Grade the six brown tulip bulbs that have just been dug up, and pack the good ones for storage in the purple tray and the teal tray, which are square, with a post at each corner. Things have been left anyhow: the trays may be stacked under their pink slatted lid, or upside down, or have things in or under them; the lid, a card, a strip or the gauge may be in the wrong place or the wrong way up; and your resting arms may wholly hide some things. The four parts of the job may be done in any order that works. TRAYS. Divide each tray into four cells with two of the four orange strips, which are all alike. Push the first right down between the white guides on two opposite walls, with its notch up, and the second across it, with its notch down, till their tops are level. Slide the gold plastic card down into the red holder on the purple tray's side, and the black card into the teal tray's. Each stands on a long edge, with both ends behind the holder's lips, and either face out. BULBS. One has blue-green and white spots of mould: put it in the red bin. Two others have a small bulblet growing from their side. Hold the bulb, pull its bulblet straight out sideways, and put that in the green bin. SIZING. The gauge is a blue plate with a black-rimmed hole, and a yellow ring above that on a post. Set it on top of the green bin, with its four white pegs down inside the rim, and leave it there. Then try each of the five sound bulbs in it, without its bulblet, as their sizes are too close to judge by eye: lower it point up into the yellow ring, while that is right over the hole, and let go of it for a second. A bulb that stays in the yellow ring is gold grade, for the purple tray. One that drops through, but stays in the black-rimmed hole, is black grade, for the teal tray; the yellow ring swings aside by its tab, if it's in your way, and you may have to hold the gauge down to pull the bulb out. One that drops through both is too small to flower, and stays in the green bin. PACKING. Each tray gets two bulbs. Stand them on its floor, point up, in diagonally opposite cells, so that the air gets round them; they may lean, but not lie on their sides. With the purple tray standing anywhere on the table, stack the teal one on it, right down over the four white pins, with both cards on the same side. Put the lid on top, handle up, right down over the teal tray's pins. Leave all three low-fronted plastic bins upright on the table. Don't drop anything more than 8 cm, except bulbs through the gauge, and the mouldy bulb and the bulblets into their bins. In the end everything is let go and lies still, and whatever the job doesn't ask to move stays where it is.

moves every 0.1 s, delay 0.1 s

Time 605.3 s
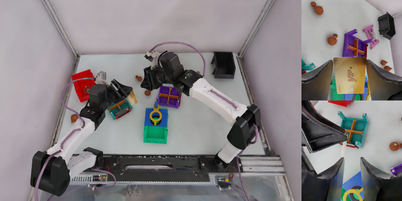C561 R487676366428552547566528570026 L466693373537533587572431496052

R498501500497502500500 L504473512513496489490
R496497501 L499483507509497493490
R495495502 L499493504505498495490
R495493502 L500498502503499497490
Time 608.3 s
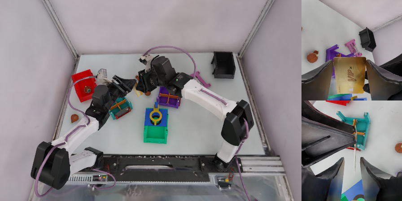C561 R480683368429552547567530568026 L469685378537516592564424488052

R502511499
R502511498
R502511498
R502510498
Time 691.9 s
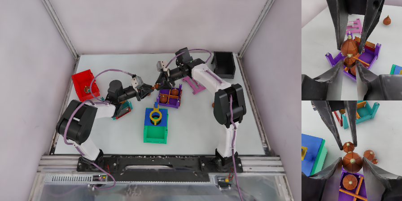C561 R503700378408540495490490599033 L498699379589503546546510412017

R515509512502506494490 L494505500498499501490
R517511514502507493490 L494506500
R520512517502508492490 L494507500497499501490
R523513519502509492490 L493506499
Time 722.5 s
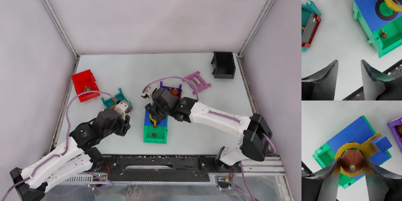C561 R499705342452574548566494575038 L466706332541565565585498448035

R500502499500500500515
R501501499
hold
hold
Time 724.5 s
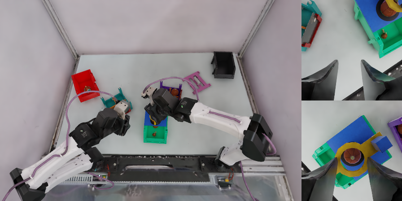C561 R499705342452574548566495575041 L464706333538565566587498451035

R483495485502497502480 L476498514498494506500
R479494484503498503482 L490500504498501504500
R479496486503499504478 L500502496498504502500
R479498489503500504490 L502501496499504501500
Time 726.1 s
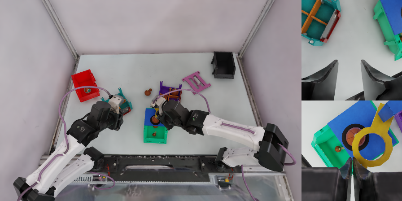C561 R508709334447568550565495576001 L457706338530568567590502457035

R529506519499495497500
R525506520499495497500
R517505518498494498500
R513504517498494498500
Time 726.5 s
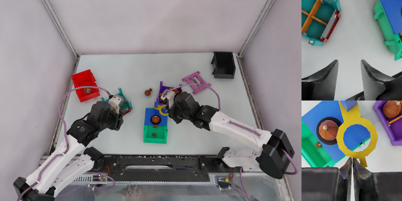C561 R518710343449569552567494574001 L457706338530568567590502457035

R506504509498494499500
R500504503498494499500
R494495498498494499500 L498497507499497502500
R493487496498495499500 L497494514497494504500
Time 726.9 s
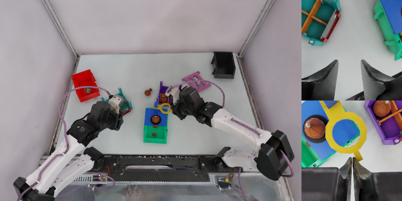C561 R522710346449569551566494575001 L457706338530568567590502457035

R493480496498497499500 L512491514496495504506
R492475496499497500500 L525492510495496504506
R493479495499497500500 L527495504496497503505
R503488490498499499500 L533496500497497502505
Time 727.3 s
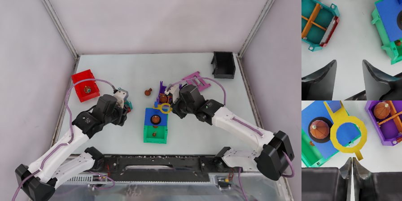C561 R521706346448569550565494576001 L460703342528572564591503458040

R513494487498501499500 L532496501499495501500
R520497485499503500500 L537497501499496501500
R518501488 L527500501500496501500
R521508487497504498500 L527501504501495500500
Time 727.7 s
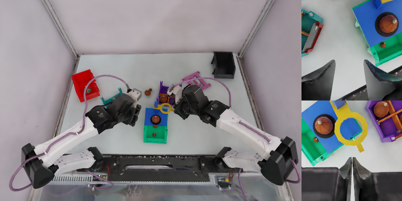C561 R524702343447568551565493576001 L475703340529575559588503453045

R523511488496505498500 L531501506502495499500
R527512487496505498500 L541501506502497499500
R522510489496505498500 L534501505502497499500
R521508489497504498500 L533503506503497498508
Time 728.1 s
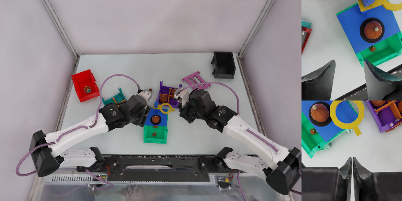C561 R531703339449568553568493573001 L486704340528577557587504452045

R520509489496504498500 L531503506504497498508
R522512488496504498500 L534504506504498498506
R521510488496504498500 L533506505504498498500
R514508491496502498500 L522503506504497498500
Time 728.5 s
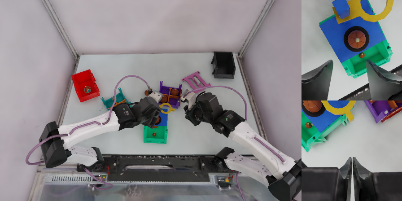C561 R537703337452567556571493570001 L496706340529577557586504450053

R513509491496502498500 L512499506504496498500
R513510491495502498500 L505496507504495498500
R513510490496502498500 L502496506503496498500
R511508491496501498500 L501498505503496499500
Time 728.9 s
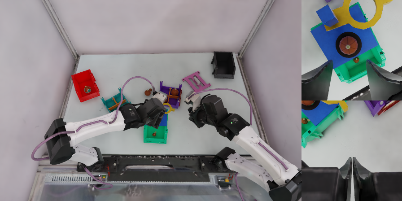C561 R542704335454567558574493567001 L500707340530576557586504450053

R509508492496500498500 L500499505503497499500
R509509493496500498500 L500499504502497500500
R509509492496500498500 L500499504502497500500
R508508491496499498500 L500500502
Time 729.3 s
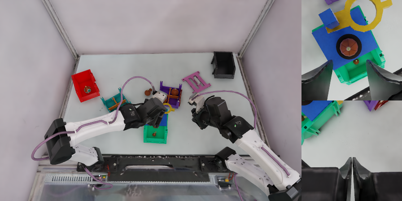C561 R545704334456567559576493565001 L500707341529575559587504451053

R505507493496498499500
R502507495496498499500
R500508496495498498500
R499507495496498498500
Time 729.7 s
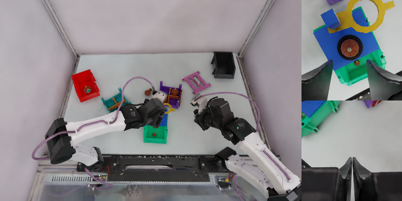C561 R547705333456567560577493564001 L500707341528575560588505453053

R498506496496498499500
R499505497496498499500
R499505498497498499500
R498503498
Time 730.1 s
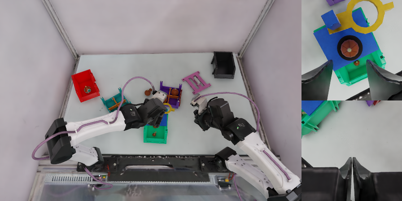C561 R547705332456568559576494564001 L500706341528575560588505453053

R499502499
hold
hold
hold
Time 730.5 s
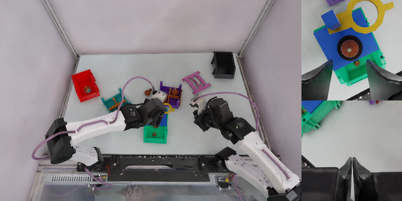C561 R547706332456569557575494566001 L500706341528575560588505453053

hold
L502511503
L503520506
L504524507
L501528506
L499527505
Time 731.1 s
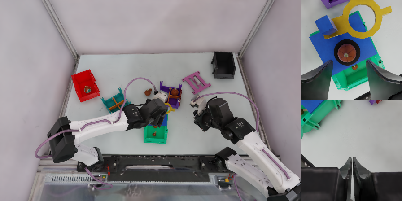C561 R547706332456569557575494566001 L502709343529574561588504453053

L498524505
L497522505
L496518504
L495518503
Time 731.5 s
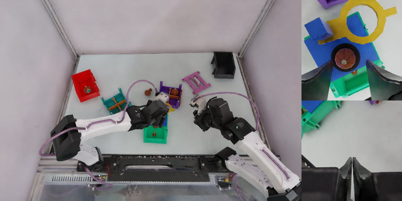C561 R547706332456569557575494566001 L504714344529573561588504453053

L495518502
L494520502498502502500
L494521502498502502500
L493518501498502502500
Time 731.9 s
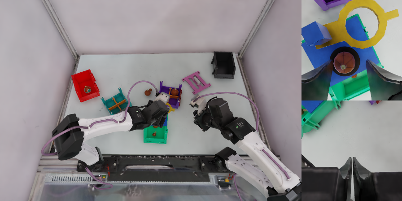C561 R547706332456569557575494566001 L504716345530573562588504453053

L493515500498501502500
L493512499498501502500
L492512499498501503500
L492512498498501503500
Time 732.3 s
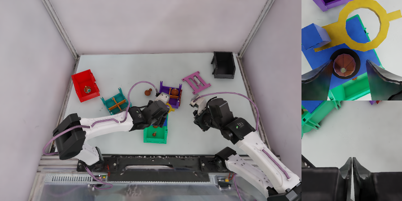C561 R547706332456569557575494566001 L505717346530573562588503453053

L492512498498501503500
L492511498498501503500
L494508499
L498503500
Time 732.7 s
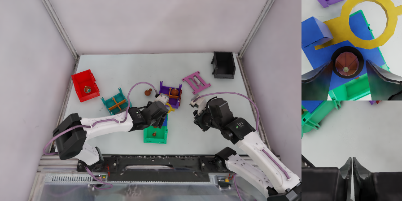C561 R547706332456569557575494566001 L503719345529574561588505453053

hold
hold
hold
hold
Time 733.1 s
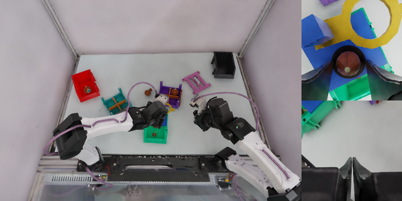C561 R547706332456569557575494566001 L502720345528575560588505452053

L500499500500500499460
L500499500500500499460
L500499500500500499460
L500499500500500500462
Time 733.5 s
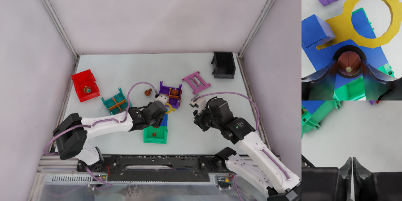C561 R547706332456569557575494566001 L503720345529575560588505452038

L500499500500500500462
L500499500500500500462
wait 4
L500493500
L500487500
L500487500
L500488500
L501489500
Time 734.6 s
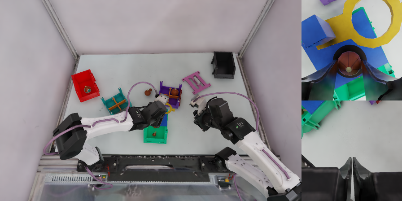C561 R547706332456569557575494566001 L502720345528575559588505452038

L501489501
L501489501
L501489501
L502489501
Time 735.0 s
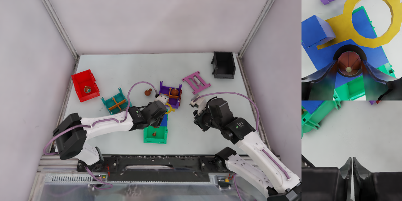C561 R547706332456569557575494566001 L502720345528576559588506452038

L502490501
L502493501
L501496501
hold
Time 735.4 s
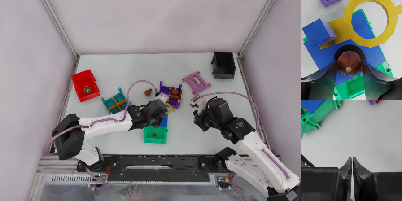C561 R547706332456569557575494566001 L502717345528575560588505452038

hold
hold
R482494519496507503500 L502490501
R465487538493513506500 L503480502
R451480554491518509500 L498468498500501499490
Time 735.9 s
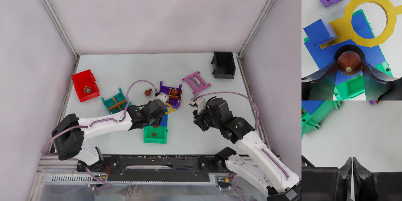C561 R545707333457571555576496565001 L503716345529575560588505452038

R443470564494522512500 L491462492500502500490
R449467559498522513500 L472472489500510501490
R455466553500521513500 L459482489500517503490
R466481539500517511500 L443500495500529504490
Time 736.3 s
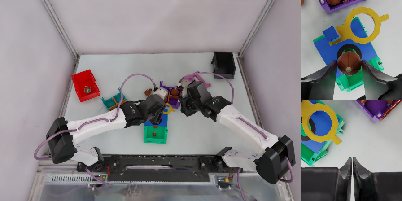C561 R531705350463576553586506551001 L501703345534572561586502449038

R474496529499514509500 L432518497499538506490
R484500516500509506500 L434530501498546508490
R490495510502506505500 L443531503499552507490
R493491506503504504500 L459529507498556504490
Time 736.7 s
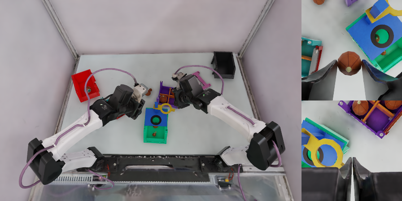C561 R524705358465576555590512541001 L478701350544572554573506432038

R494490504503503503500 L467531509498557502490
R495491503502502502500 L476531516496557500490
R496492502 L483524524498556496490
R496492502 L492518521500548494490
